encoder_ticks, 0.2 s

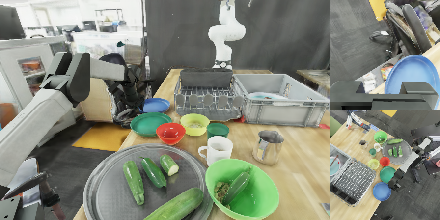R joints 46 157 136 -39 -15 -70, 436 450 23, 16 53 -83, 83 38 40, 21. Camera 242 -279 405, 37 81 -46, 90 -43 -5
2566,3837,3600,1608,1880,1251,21

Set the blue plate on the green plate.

2569,3846,3609,1612,1891,1260,22
